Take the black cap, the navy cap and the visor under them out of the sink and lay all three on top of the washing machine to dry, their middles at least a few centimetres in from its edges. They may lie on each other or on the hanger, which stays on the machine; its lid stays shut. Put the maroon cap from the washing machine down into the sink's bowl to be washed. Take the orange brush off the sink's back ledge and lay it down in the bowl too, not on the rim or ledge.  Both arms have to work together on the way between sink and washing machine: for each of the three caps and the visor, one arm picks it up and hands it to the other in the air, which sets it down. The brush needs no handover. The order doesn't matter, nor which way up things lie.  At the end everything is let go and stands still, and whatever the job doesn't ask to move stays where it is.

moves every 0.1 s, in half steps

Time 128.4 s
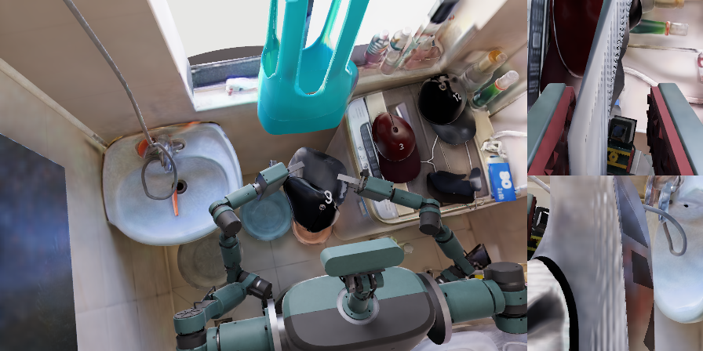C575 R555781321405506532509599507060e661817250 L528772329584523549519403514020e481808245

R489498502
hold
hold
hold
R500500500500500498460
R500500500500500498460
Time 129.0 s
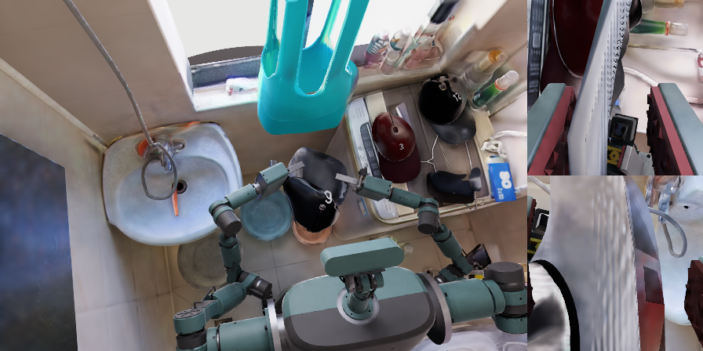C575 R555781321406507532510599507036e660817250 L528772329584523549519403514020e481808245

R500500500500500500460
R500500500500500500473
R500500500500500500477
R500500500500500500477
R500500500500500500477
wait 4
L500500500500500500540
L500500500500500500540
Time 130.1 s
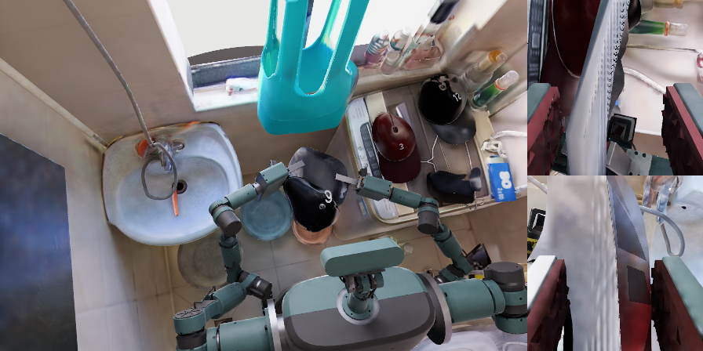C575 R555781321406507532510599508024e660817250 L528772329584523549519403514029e481808245

L500500500498500500531
L500500500498500500512
hold
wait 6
L468492485e482504501
L411476451e448510506
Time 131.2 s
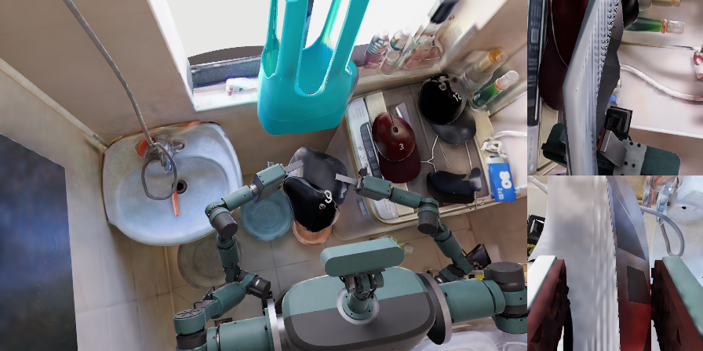C575 R555781321406507532510599508024e660817250 L523770326585523548518403515060e479808245

L406474444e442510507
L456488473e471504503
L493498495
hold
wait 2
R523504508500504498490e513500496
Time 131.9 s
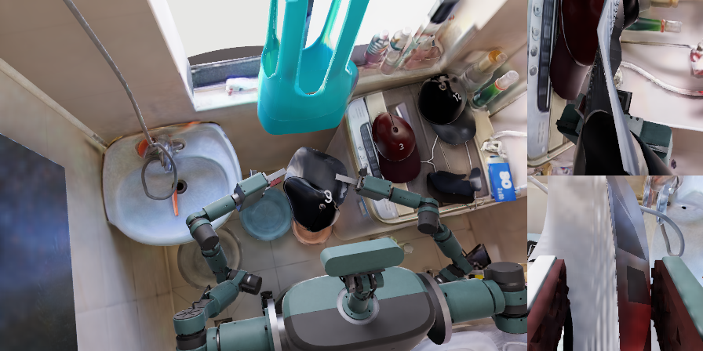C575 R556781322406507533510599508024e662817249 L513768321584524549519403514060e472810246

R585512528499514492490e547496483
R657516544501524482490e588486468
R712506544506532475490e621472455
R737488528511536467490e637454445
R730464507515536460490e637436443
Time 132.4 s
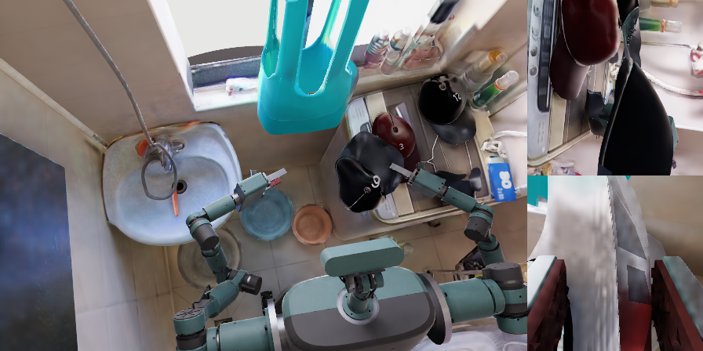C575 R605780330421524557534594508024e687810239 L513768321584524549519403514060e472810246

R701444486519530458490e628422448
R658436473519522458490e607420454
R608442469516516466490e578432470
R560460479511510480490e544456481
R520486491503502492490e517482495
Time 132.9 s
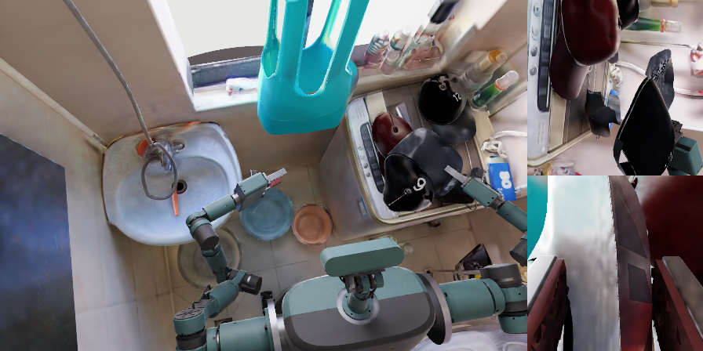C575 R637767325440534572560579512024e709794230 L513768321584523549519403514060e472810246

hold
hold
hold
hold
R527500523502510502490e490508496
R598508569505536507490e467532478
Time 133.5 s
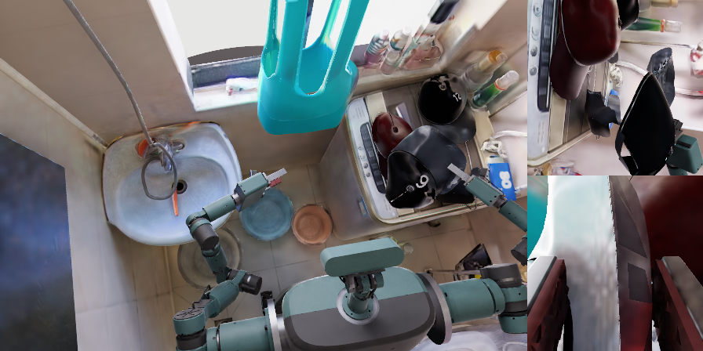C575 R639767326442534574560579511024e709794230 L513768321584523549519403514060e472810246

R681530598506562511490e438552458
R728568583503574509490e422556443
R718592543497566504490e424546443
R644576509494544501490e448528461
R553532498496516501490e480510487
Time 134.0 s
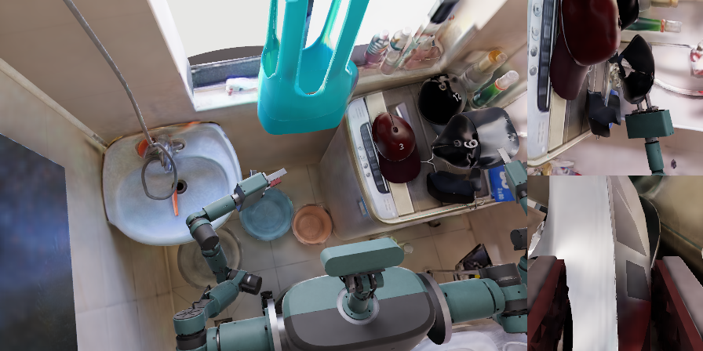C575 R689783343490531594553582479024e692806218 L513768321584523549519403514060e472810246

R508504499
hold
hold
hold
R500510500
R500518502
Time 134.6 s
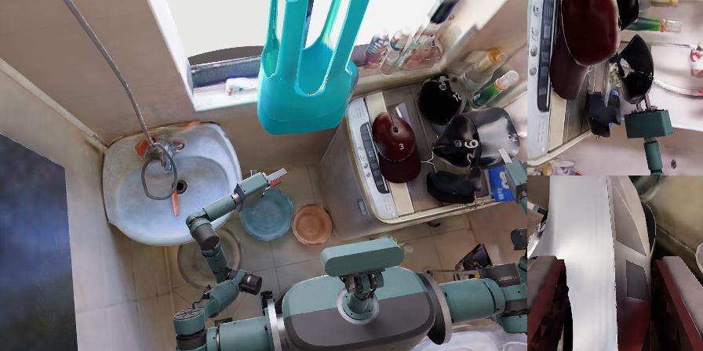C575 R690784343490531595554582479024e692806217 L513768321584523549519403514060e472810246

R500518502
R502516500
R500516500
R500514502
R500512502
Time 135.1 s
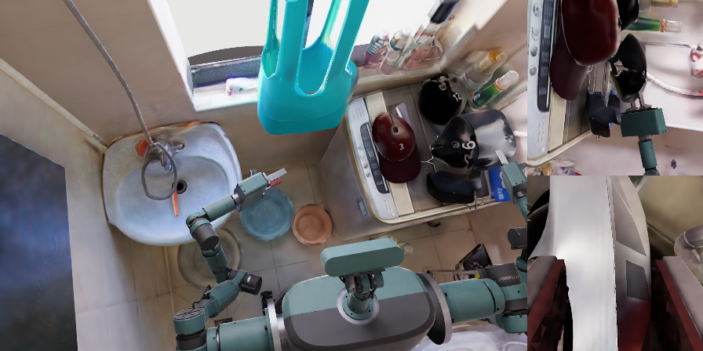C575 R690788344490531594553582479024e689807216 L513768321584523549519403514060e472810246

R500510500
R502510500
R502508500
R500508500
R500508502
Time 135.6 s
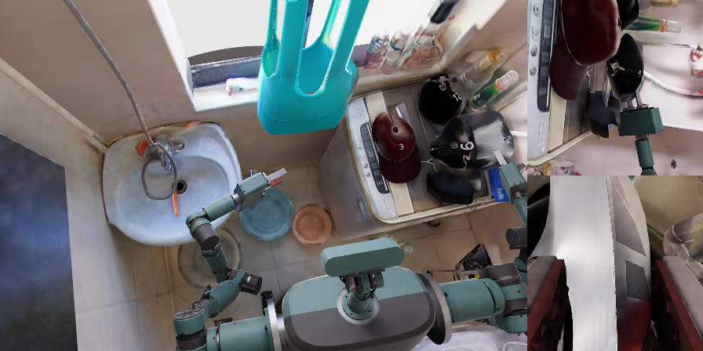C575 R690790344490531594554582479024e688808215 L513768321584523549519403514060e472810246

R500506502
R500506500
R500508500
R500506500
R500506500
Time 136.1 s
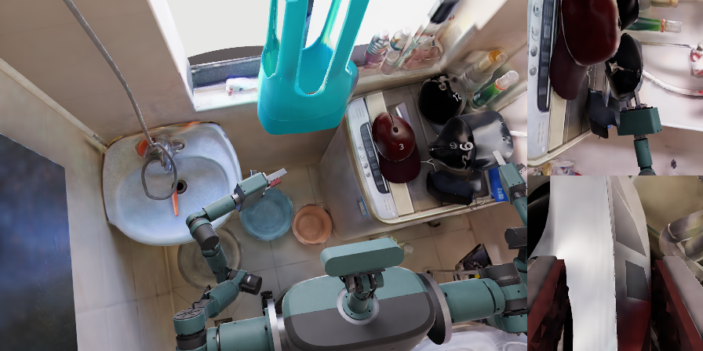C575 R690792344490531595554582479024e687808214 L513768321584523549519403514060e472810246

R500508500
R500508500
R500508500
R500508500
R500506500
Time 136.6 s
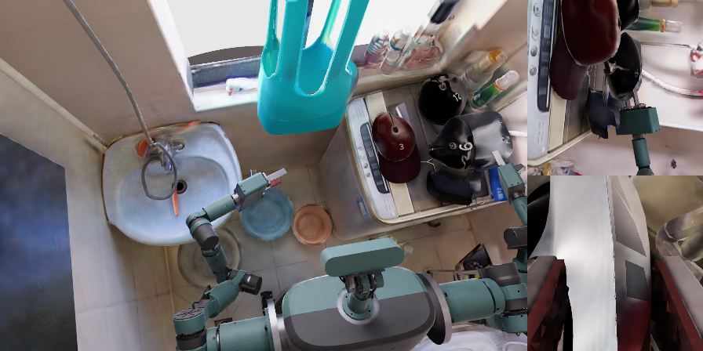C575 R690792344490530595554582480024e687808214 L513768321584523549519403514060e472810246

hold
hold
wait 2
R500506500494502501525
R500512500486502502525
R500512500484502501516
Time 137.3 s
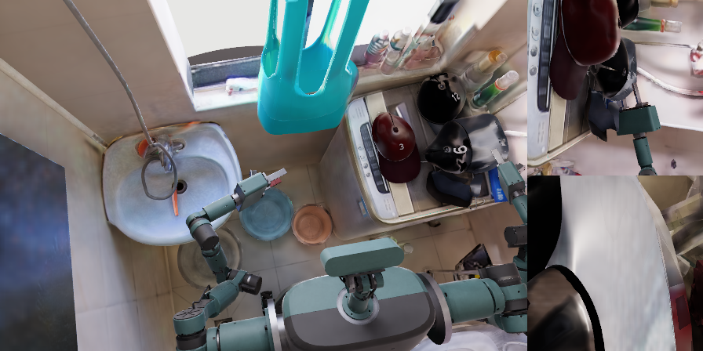C575 R691794344491536593553581474048e689808216 L513768321584523549519403514060e472810246

R500510500486502502500
R500510500485502504500
R500512500485502504500
R502510500486502502500
R500510500486502502500
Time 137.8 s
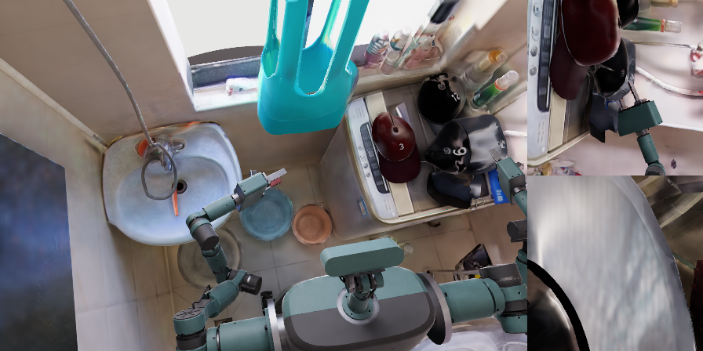C575 R691797344492548588550578462048e694806222 L513768321584523549519403514060e472810246

R500510500486502502500
R500510500484502501500
R502504488490502500500
R504500476
R503500472
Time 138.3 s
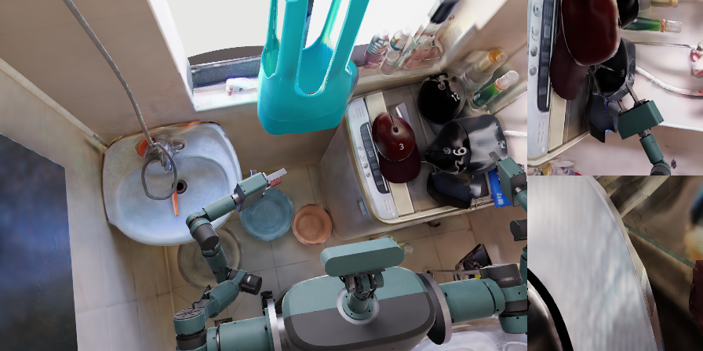C575 R691799342493556583548575454047e698803224 L513768321584523549519403514060e472810246

R502500474
R502500476
R502498476
R501500484
R502490488498500500508
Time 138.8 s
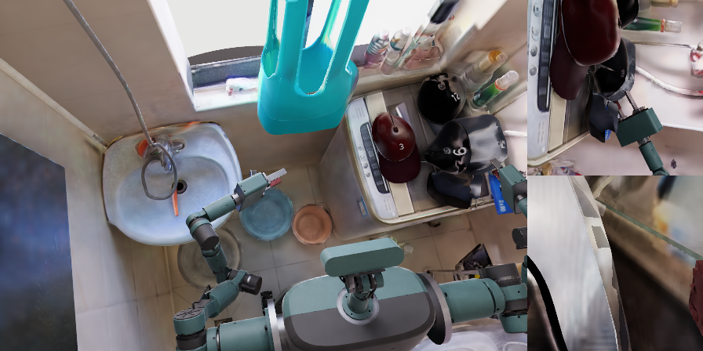C575 R691798335492556582548574453050e697803218 L513768321584523549519403514060e472810246

R502480486498500500508
R502476486
R502476486
R500476486
R500476486
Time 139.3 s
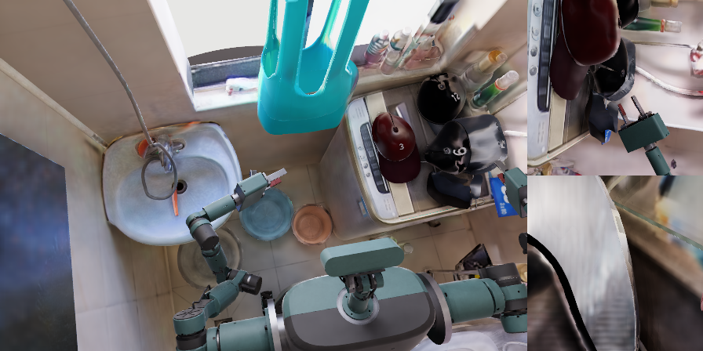C575 R692794332492558581548574452055e700800218 L513768321584523549519403514060e472810246

R502480490
R501490496
hold
hold
hold
R476464510515502519500e471528514
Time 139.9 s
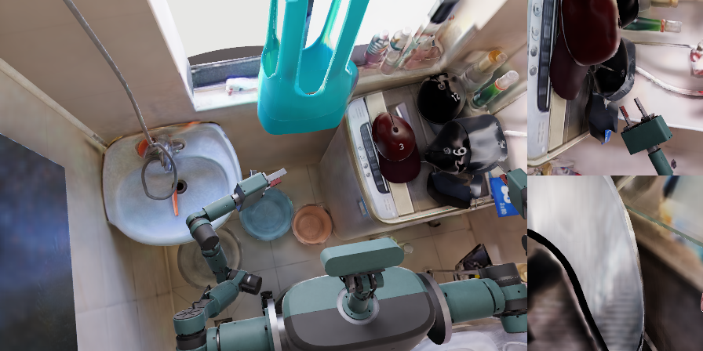C575 R691790331491556583546576454055e699801219 L513768321584523549519403514060e472810246

R427380523547508562500e408578554
R404320517565508589500e361600593
R431350501551502571500e384570589
R474436498522500530500e449526540
R496488499
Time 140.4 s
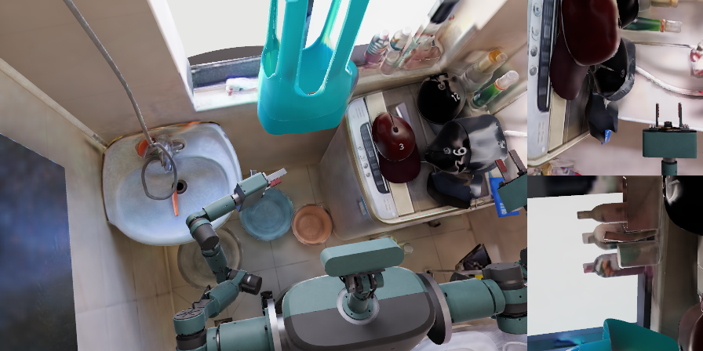C575 R676760333476513596498599486055e678816233 L513768321584523549519403514060e472810246

hold
hold
hold
R494504501e498500502
R477516506494496499500e496502510
R456532511486492500500e496502522
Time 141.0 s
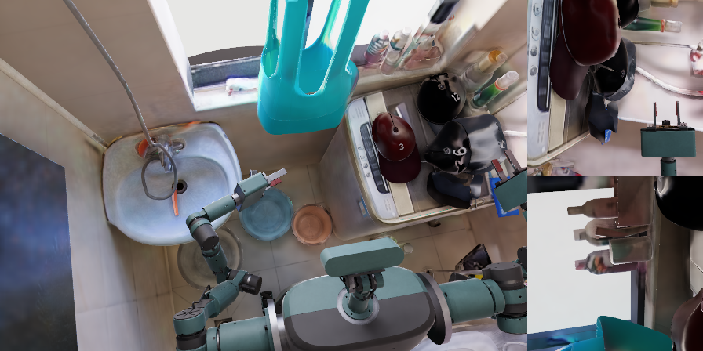C575 R672763334475517595498598482055e677816235 L513768321584523549519403514060e472810246

R437542512480488499500e491502529
R421552512476486498500e488502537
R410558508474486496500e479504539
R405560501473488494500e477502545
R402560494471490491500e474500548
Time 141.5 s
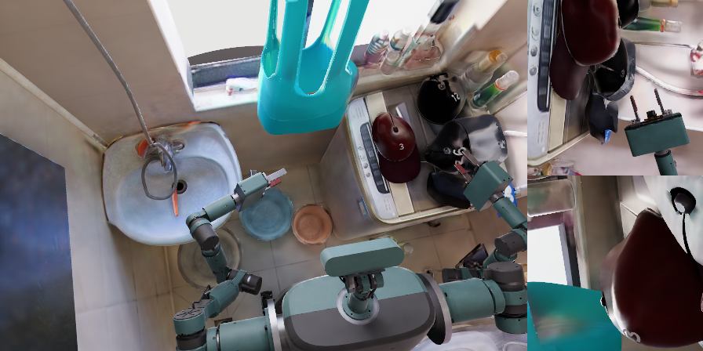C575 R649779335466541584505591458055e673816246 L513768321584523549519403514060e472810246

R407554487471490489500e473498554
R414548480474492486500e471496556
R423540477478496484500e467494551
R433532475482500483500e468492549
R446526473485502481500e468490547
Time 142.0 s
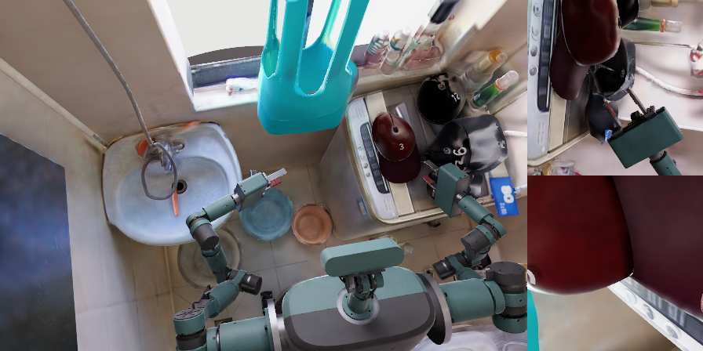C575 R629791329471563571518577439055e665815260 L513768321584523549519403514060e472810246

R456518473488504484500e468490546
R466512474492504487500e472490536
R476508476496504487500e475490530
R483502481498506488500e478492525
R488500486499504492500e482492521
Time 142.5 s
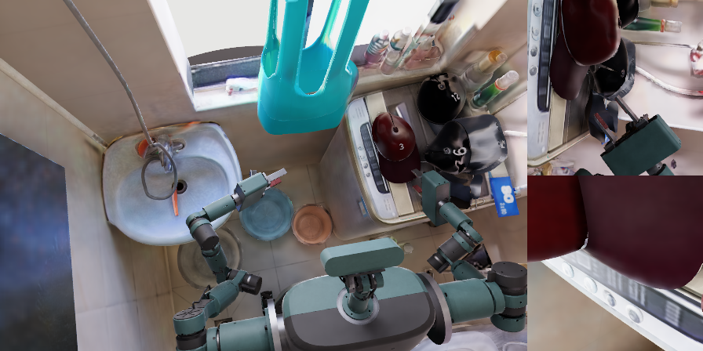C575 R622793323482570569524571434055e658812269 L513768321584523549519403514060e472810246

R493500493e492496509
Re497498504
hold
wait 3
R497512504e510506485
R497542508500502500500e538516441
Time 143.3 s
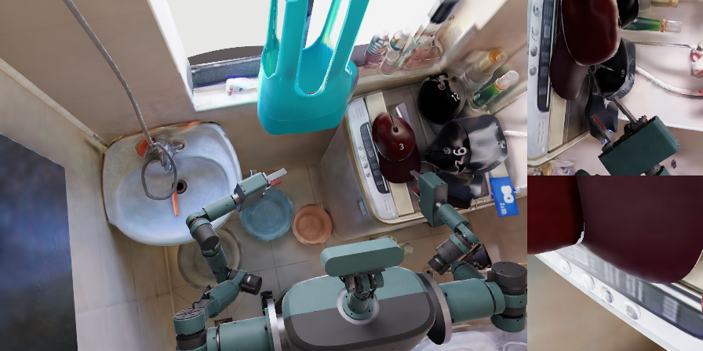C575 R620795323482570569524571434055e659813267 L513768321584523549519403514060e472810246

R499566504e559518408
R500556498e549510423
R502526498e521502469
R502506500
hold
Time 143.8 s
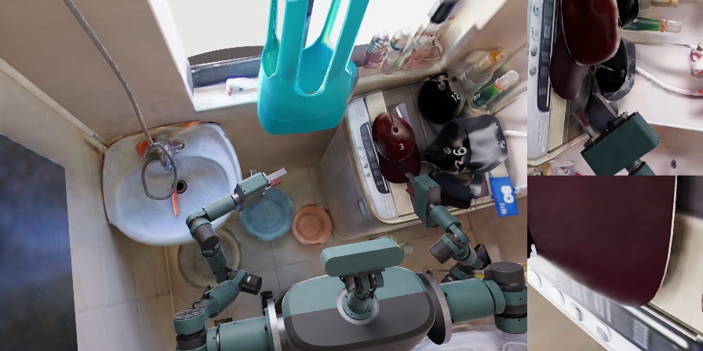C575 R620804323483570569524571434055e668815254 L513768321584523549519403514060e472810246

hold
hold
R496510501501496496500
R494520501501494494500
R494522501501496494500
R498512502
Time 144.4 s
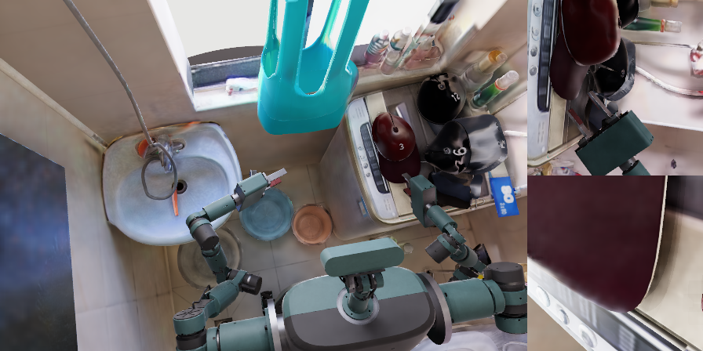C575 R619807324483570569528571435055e670815251 L513768321584523549519403514060e472810246

R497510506500498498500
R494512511
R496508510500498498500
R496502510
R496500512
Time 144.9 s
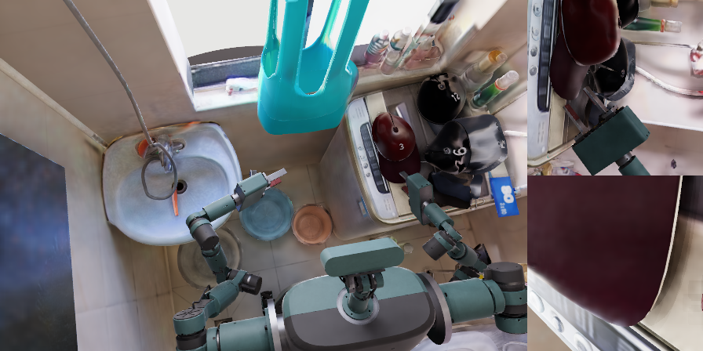C575 R618809326484571569530570435055e671815252 L513768321584523549519403514060e472810246

R496500512
R497500508
R497500508
R496500510
R498500510
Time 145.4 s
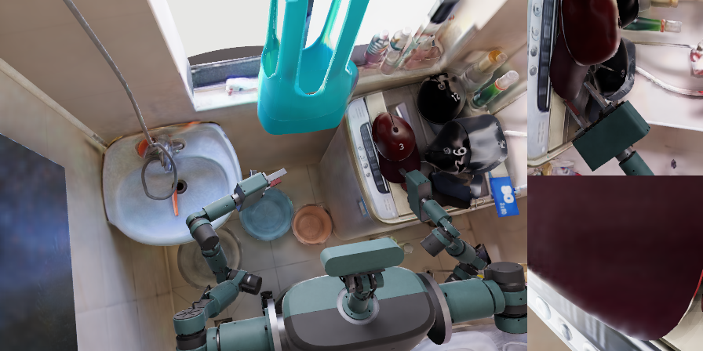C575 R617809329484571569530570435055e670814254 L513768321584523549519403514060e472810246

R499500508
R497500506
R497500506
R499500504
R499500504
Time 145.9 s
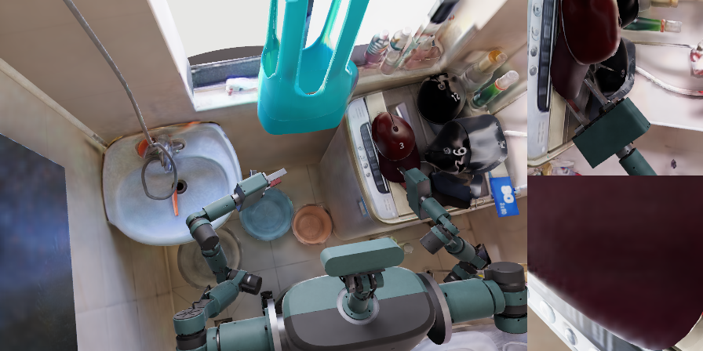C575 R617810330484571569530570435055e670814255 L513768321584523549519403514060e472810246

R497500506
R497500508
R499500506
R499500506
R497500506
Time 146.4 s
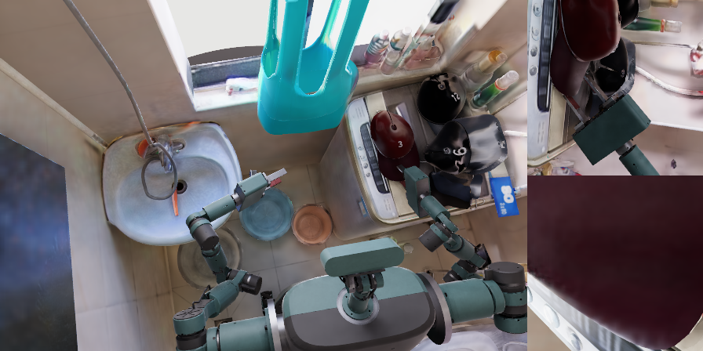C575 R616810332484571569530570435055e669814256 L513768321584523549519403514060e472810246

R497500506
R499500506
R499500506
hold
hold
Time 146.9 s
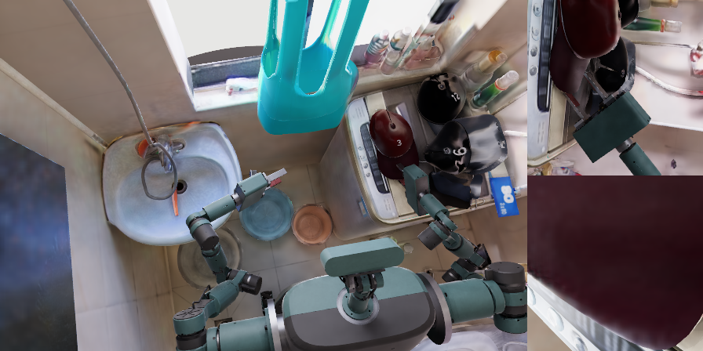C575 R616810333484571569530570435055e669814257 L513768321584523549519403514060e472810246

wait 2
R496500512
R492500523
R492500525
R492500523
R493500521
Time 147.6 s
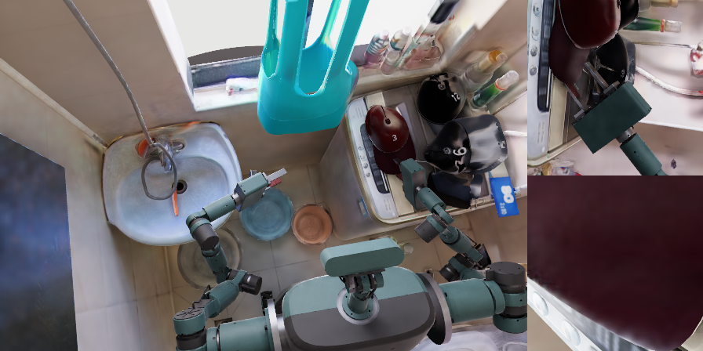C575 R614810338484571569530570435055e667813261 L513768321584523549519403514060e472810246

R493500519
R495500517
R495500515
R496500514
R496500512
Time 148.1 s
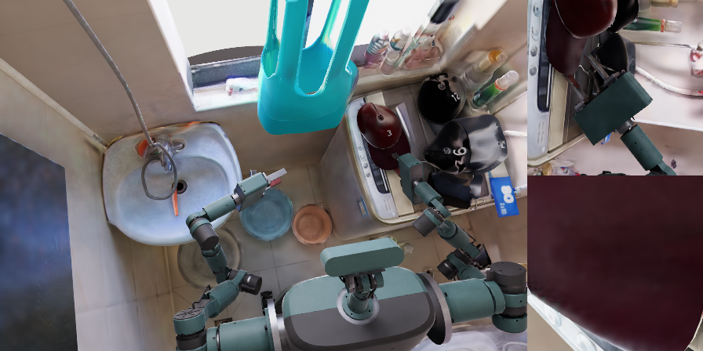C575 R613810343484571569530570435055e666813264 L513768321584523549519403514060e472810246

R496500510
R497500508
R497500508
R496500510
R497500508
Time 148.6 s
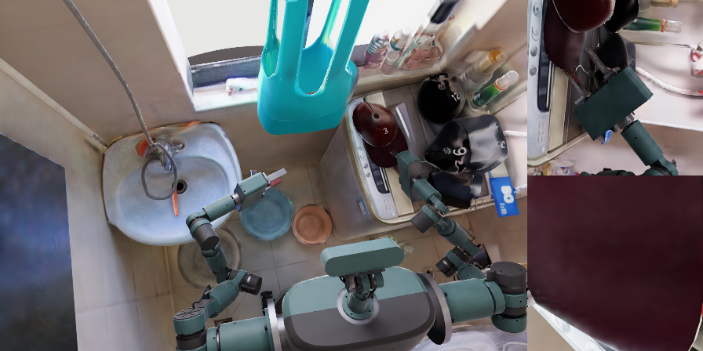C575 R612810345484571569530570435055e665812265 L513768321584523549519403514060e472810246

R497500506
R499500508
R499500508
R497500506
R497500506500500502500e488504500
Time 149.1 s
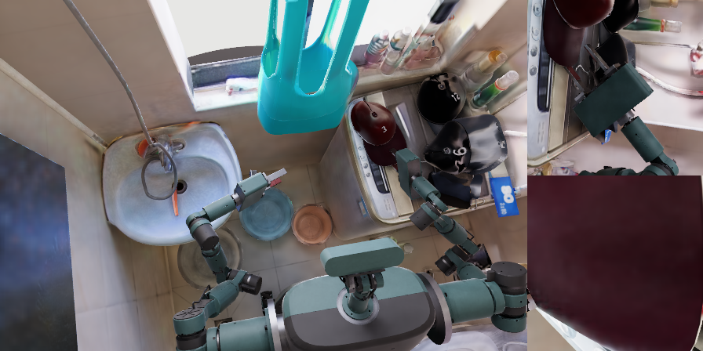C575 R611810347484570569530570435055e664812266 L513768321584523549519403514060e472810246

R499500506e486504498
R499500506
R497500506
R497500506
R499500506
